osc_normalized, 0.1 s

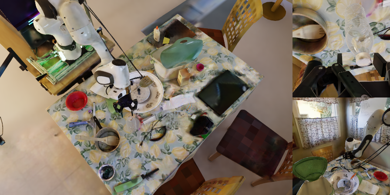R 667 -103 207, 35 -30 -89, 62 79 -2, 55. Camera 1058 -374 1369, -29 33 -90, 75 66 0

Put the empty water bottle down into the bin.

[0.000, 0.000, 0.000, 0.000, 0.002, -0.004, -0.08]
